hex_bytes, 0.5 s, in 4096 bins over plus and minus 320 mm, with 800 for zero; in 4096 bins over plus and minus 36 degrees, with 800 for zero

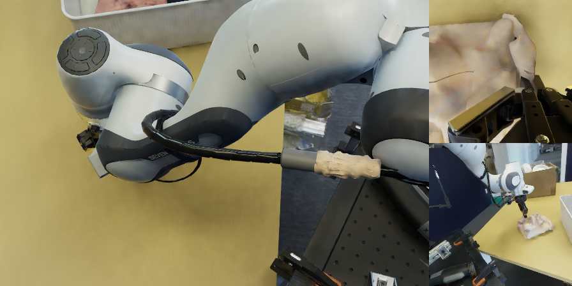R -176 935 427, -1 100 10, -85 5 -52, 8. Camera 1006, 0 91 41, 100 0 0

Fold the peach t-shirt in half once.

7BC68C71E4928E3730FFE
